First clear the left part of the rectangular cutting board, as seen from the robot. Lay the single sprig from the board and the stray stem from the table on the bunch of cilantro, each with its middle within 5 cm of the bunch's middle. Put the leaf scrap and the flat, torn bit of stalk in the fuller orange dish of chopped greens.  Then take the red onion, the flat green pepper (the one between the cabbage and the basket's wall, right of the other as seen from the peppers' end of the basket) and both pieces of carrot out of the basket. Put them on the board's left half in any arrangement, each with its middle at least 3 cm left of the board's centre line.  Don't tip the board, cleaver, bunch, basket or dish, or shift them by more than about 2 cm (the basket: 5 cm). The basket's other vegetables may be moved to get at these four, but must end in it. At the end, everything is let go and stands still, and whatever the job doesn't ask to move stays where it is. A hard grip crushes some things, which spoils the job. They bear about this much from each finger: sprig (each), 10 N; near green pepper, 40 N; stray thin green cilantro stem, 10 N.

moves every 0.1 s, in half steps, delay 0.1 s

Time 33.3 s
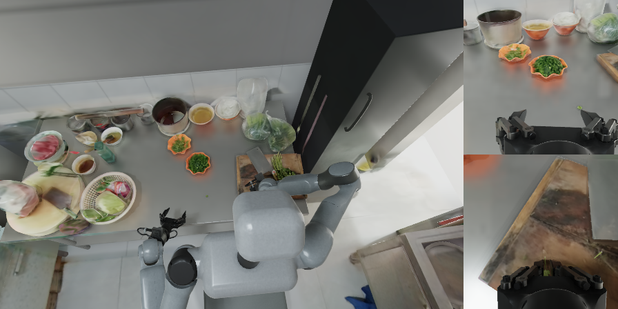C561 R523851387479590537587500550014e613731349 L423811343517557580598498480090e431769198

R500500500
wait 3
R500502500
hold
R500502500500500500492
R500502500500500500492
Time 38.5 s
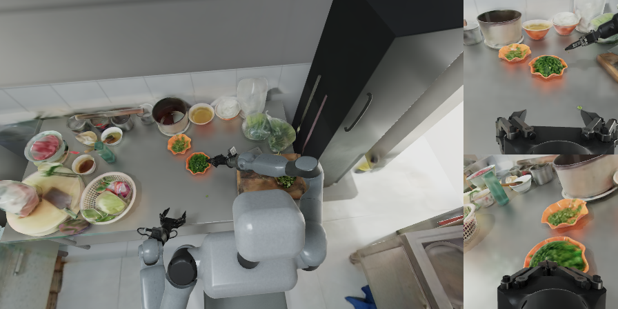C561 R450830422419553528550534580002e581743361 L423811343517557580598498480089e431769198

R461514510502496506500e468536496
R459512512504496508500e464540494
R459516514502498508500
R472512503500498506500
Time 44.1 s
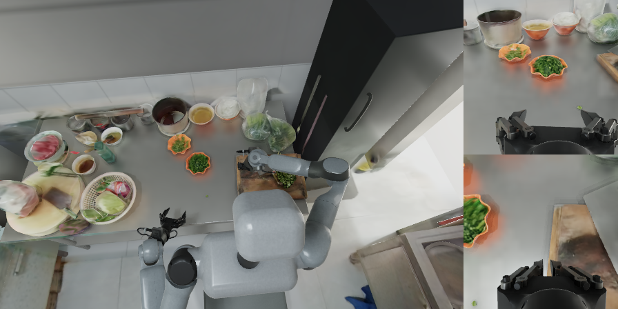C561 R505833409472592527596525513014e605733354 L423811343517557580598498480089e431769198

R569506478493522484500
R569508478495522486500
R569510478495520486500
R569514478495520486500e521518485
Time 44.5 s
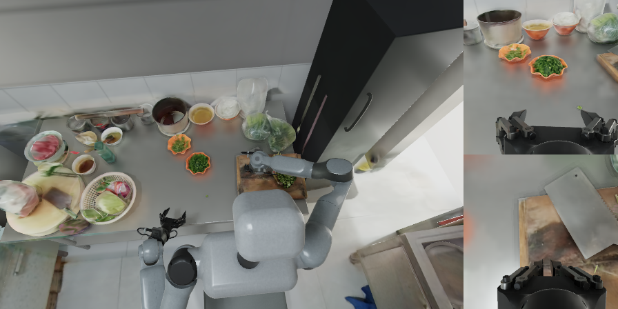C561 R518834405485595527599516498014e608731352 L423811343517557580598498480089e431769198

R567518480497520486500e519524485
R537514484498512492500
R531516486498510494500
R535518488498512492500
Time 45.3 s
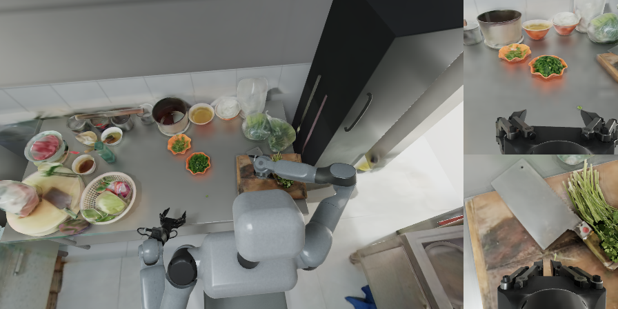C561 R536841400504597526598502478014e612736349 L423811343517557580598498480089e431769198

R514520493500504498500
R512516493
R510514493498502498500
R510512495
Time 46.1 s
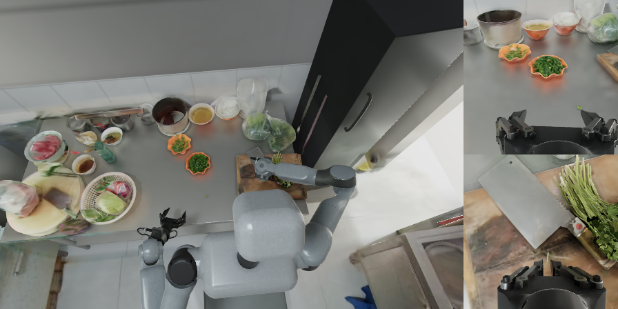C561 R540845399506596526597500475014e613739348 L423811343517557580598498480089e431769198

R506506496
R504504498
hold
hold
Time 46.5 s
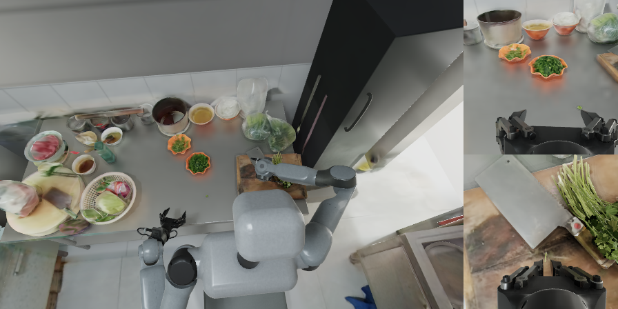C561 R540846399507596525597500475014e613739348 L423811343517557580598498480089e431769198

hold
R500506500
R500508502
R500510502
R500510502
R500512504
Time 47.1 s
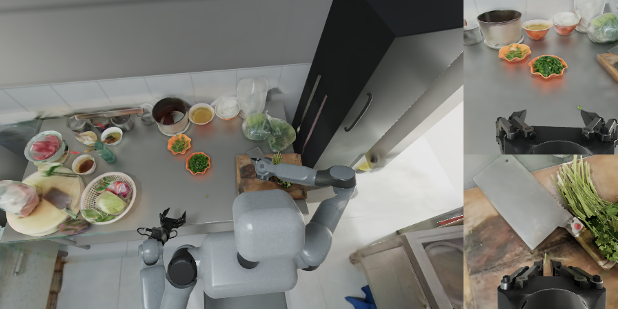C561 R541847399507596526597500475014e613740348 L423811343517557580598498480089e431769198

R500512504498500498500
R498510502
R498510502
R500510500
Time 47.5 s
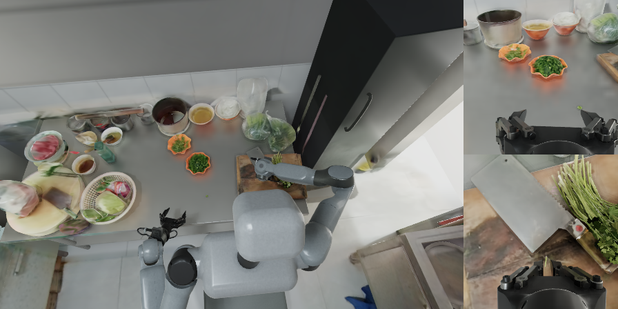C561 R541849400507596525597499474014e611741348 L423811343517557580598498480089e431769198

R500510500
R498510498
R498508498e500514496
R498508498e500514496
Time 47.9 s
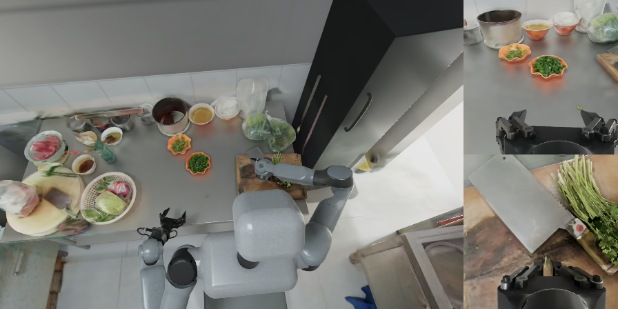C561 R541851401508597525597499474014e611741348 L423811343517557580598498480089e431769198

R498506498
R500504500
R500500500
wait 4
R500502500
R500502500500500500491
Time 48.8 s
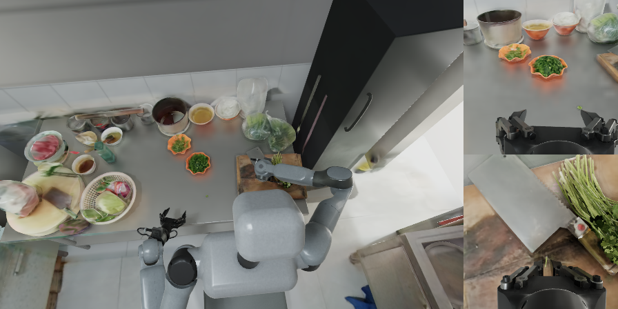C561 R541851400507597525597499475014e611743348 L423811343517557580598498480089e431769198

R500502500500500500491
R500502498500500500495
hold
hold
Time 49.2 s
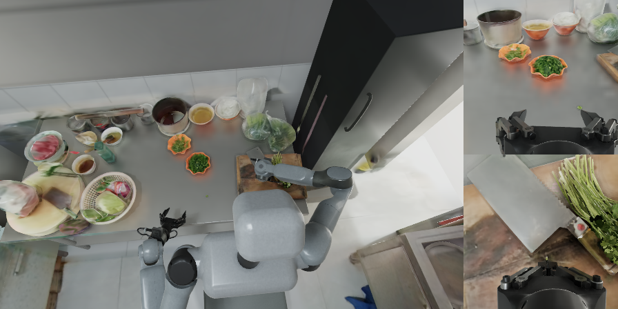C561 R541852400507597525597499474003e611743348 L423811343517557580598498480089e431769198

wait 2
R498488500
R498476500
R500450502
R500432506
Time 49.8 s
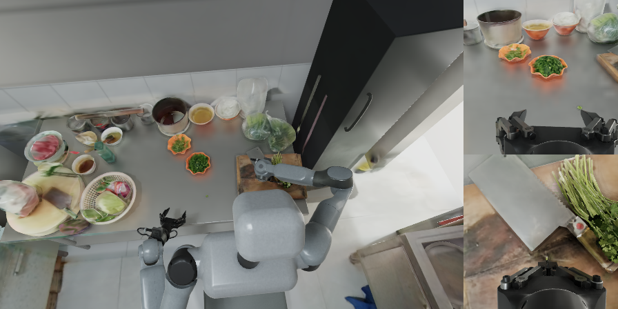C561 R541849400508597524597498475003e611742348 L423811343517557580598498480089e431769198

R498450508
R498478508
R502496500
R502496500
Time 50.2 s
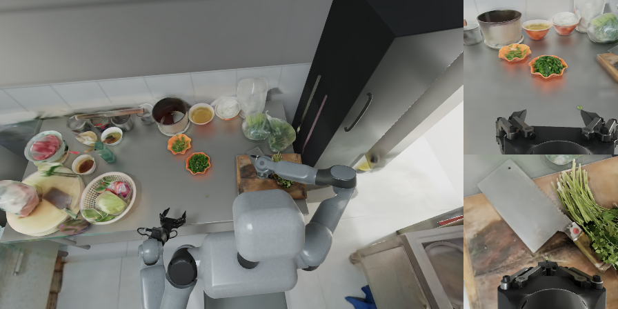C561 R541842400507597525597499475003e613739348 L423811343517557580598498480089e431769198

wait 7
R476478509500492506500
R451458515499484510500
R434454527503482514500
R431466526503480514500
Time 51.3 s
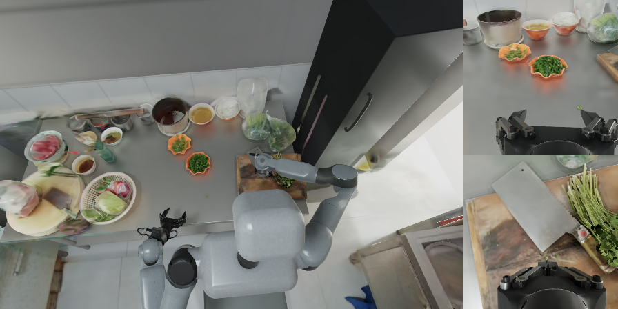C561 R537838401503597524598502480003e613738348 L423811343517557580598498480089e431769198

R431480522501480512500
R431486524501480514500
R429490524503480514500
R431494526505480514500
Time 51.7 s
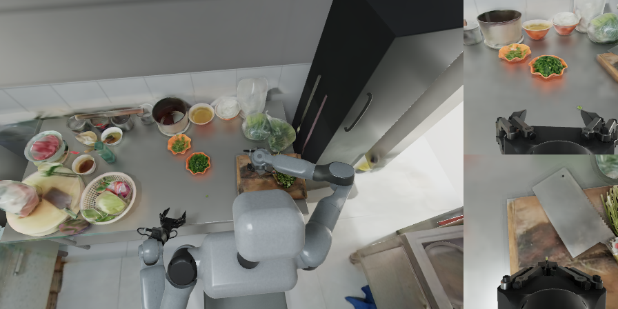C561 R523833405490596525599512495003e610737350 L423811343517557580598498480089e431769198

R427498524505478514500e479522509
R431502522505478514500e478522509
R429504520505478514500
R431504520505478514500
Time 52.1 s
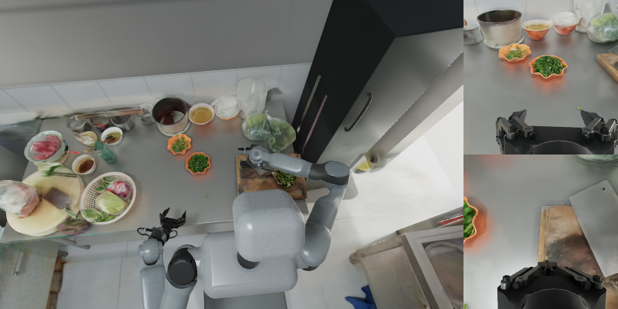C561 R508832411475593526597523513003e605739352 L423811343517557580598498480089e431769198

R429502520507478514500
R431504520507480514500
R429504518507478516500e471492516
R431504520509478517500e469486518
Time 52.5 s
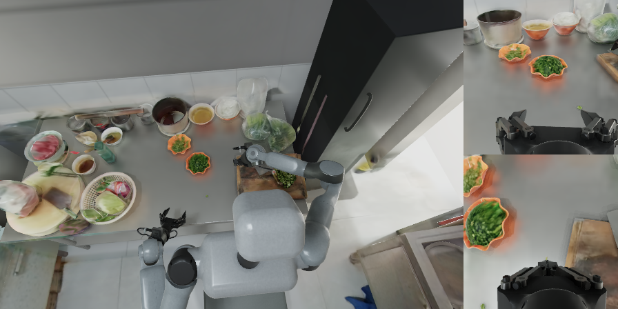C561 R495831415463589526591531527003e602741354 L423811343517557580598498480089e431769198

R437504523511478513500
R435504523511480513500
R431506520511480513500
R431510516511480513500e457494518
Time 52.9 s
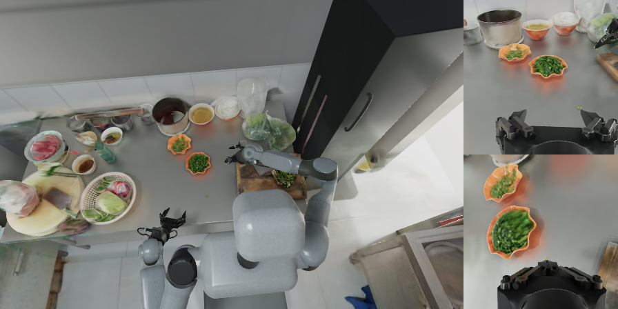C561 R480830420447581525580539545003e595740358 L423811343517557580598498480089e431769198

R431508516511482513500e455490520
R435506523515482511500
R431504522515482513500
R431508518513484513500
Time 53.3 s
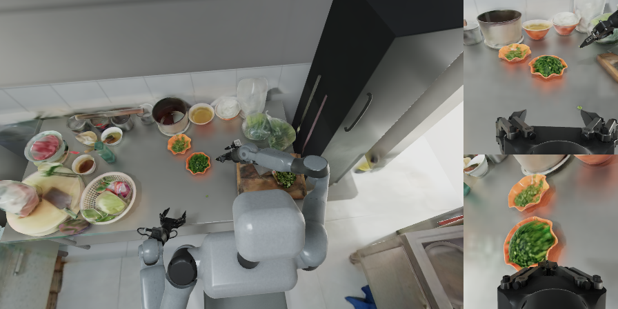C561 R468830424437574525571541557003e588740360 L423811343517557580598498480089e431769198

R431514516513484513500
R431514516513484513500
R458516508506492506500e460510506
R464518506506494504500
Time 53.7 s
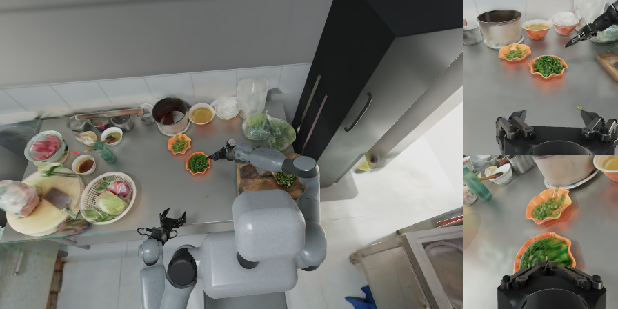C561 R453831428427564524559541569003e578744362 L423811343517557580598498480089e431769198

R459516510508492506500
R457518510508492506500
R474516503504494502500
R480518501504496502500
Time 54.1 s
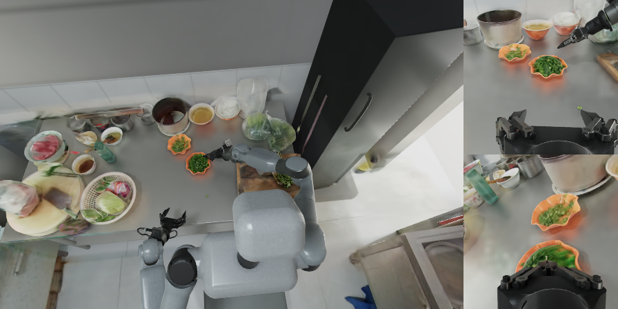C561 R446833431424560524554540574003e571747363 L423811343517557580598498480089e431769198

R482518503
R484524499502498502500
R484518497
R488516499502498500500
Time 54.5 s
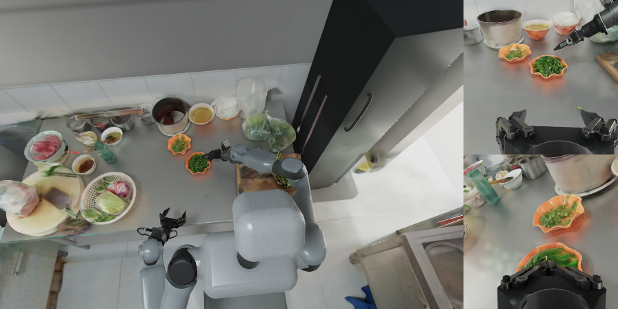C561 R443835432422558524553540575003e567749362 L423811343517557580598498480089e431769198

R488514497e490522493
R490512497502496502500e490522493
R490510497
R492510502
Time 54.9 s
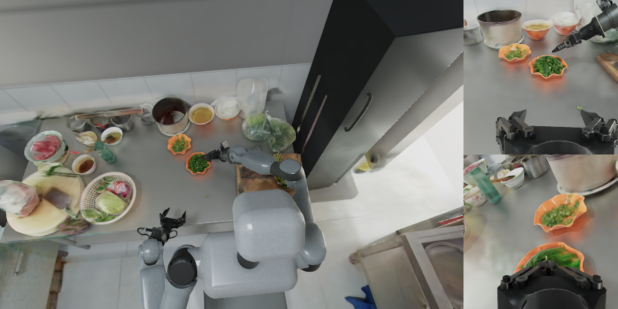C561 R442837432422558523552539576003e565752361 L423811343517557580598498480089e431769198

R490508499
R492506498
R496506496
R498506496
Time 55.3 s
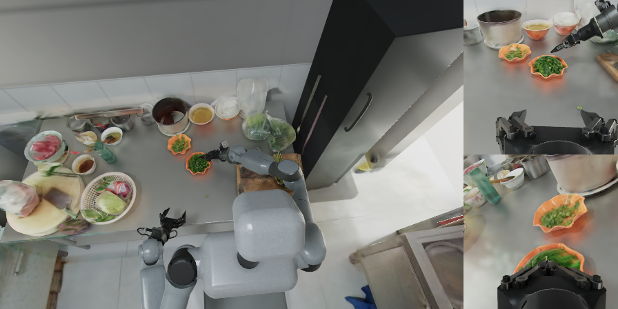C561 R441838433421557523551539576003e563753361 L423811343517557580598498480089e431769198

R498504496
R498504496
R498504498
hold
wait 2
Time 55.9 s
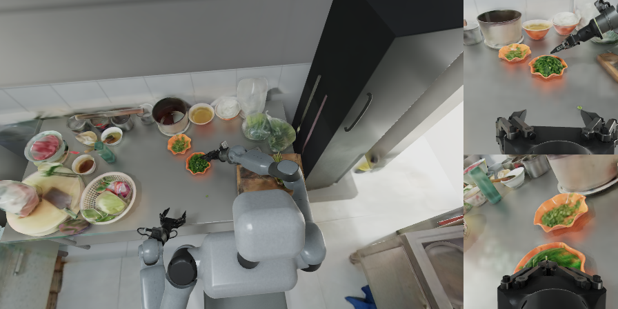C561 R440839432421557523551539576003e563753361 L423811343517557580598498480089e431769198

hold
R500500500502500500512
R500500500502500500512
R502500498500500500509
hold
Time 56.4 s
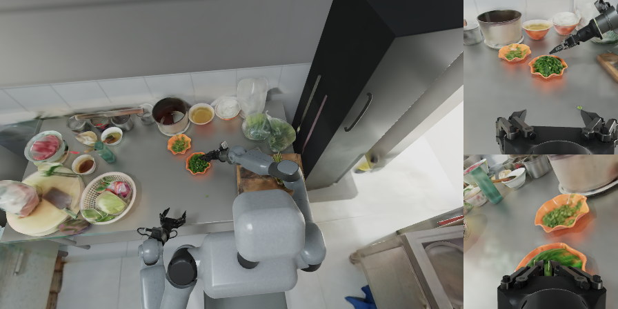C561 R440838432421557523551539577013e563753361 L423811343517557580598498480089e431769198

hold
hold
hold
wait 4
R508472496 L479500509498508498460
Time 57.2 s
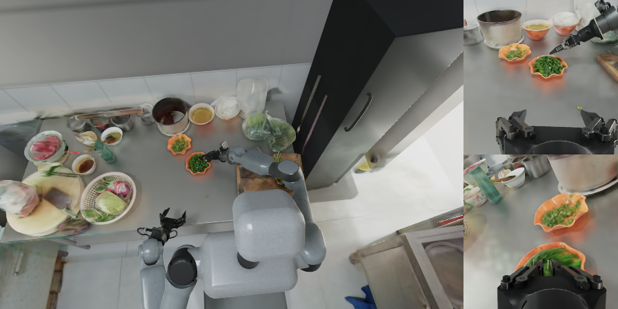C561 R440839432421557523551539577014e564753361 L423811343517557580598498480089e430769199

R516444493 L461500518494514494460
R518434497 L449500521494512496460
R526436493 L451500519496512498476e408468531
R537438484500502500500 L451502519496514496487e402454533
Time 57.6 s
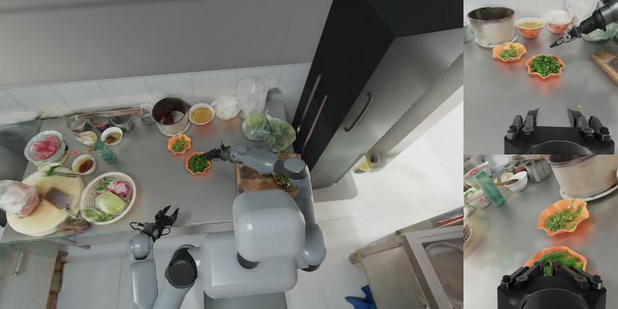C561 R443830430421557523551539577014e570748362 L418811346527559576596494471045e418769204

R539438484 L449506515494514498495
R547448482 L443506517492516496500
R555458479500502502500e575486484 L435502523494522496500
R565470475500504500500e579490478 L421500526496522498500e406446565
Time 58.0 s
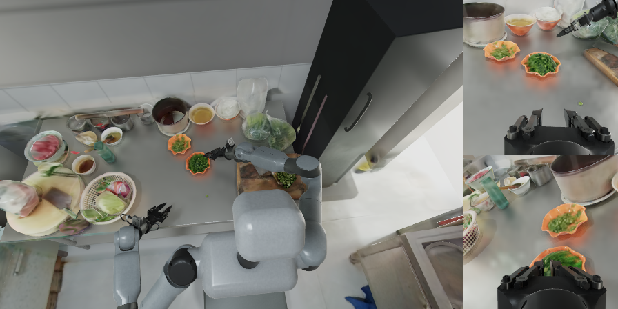C561 R451820426422557524552539576014e583742361 L409811350539560570590489459036e400761213

R567474474 L419504522494520498500e414440566
R568482470 L421508516494520502500
R569484474500504500500 L421508514496520502500
R571490474 L423506512496520504500
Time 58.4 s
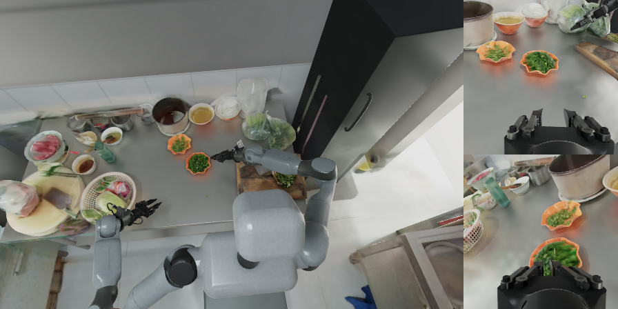C561 R463816420422558525553539575014e597740357 L395811354551562560582488444036e384752226

R570492470 L419506512496520504500
R570494472502504500500 L421504510496520506500
R570494472 L418506506495518510500
R570494470 L420506502497520512500
